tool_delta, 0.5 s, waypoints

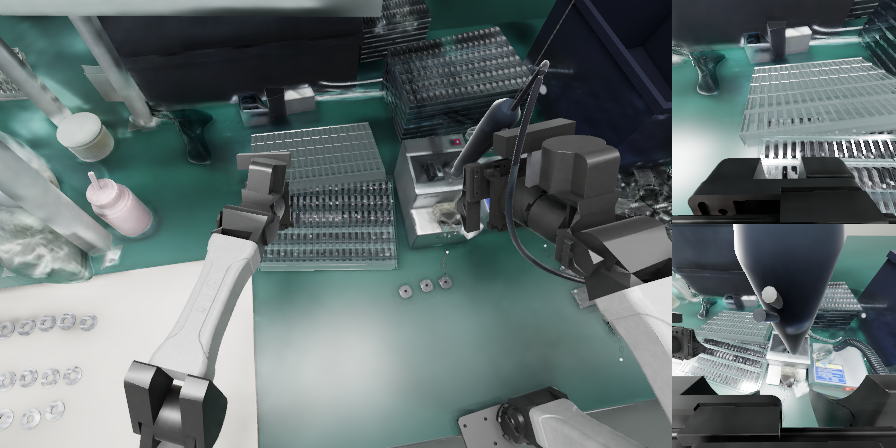R 233 542 284, -22 64 74, 96 2 27, 74. L -124 728 348, -2 76 65, 100 0 3, 11. Camera 788, 0 91 41, 100 0 0

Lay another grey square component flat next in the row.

R500500500500500500500 L502501499500501500499
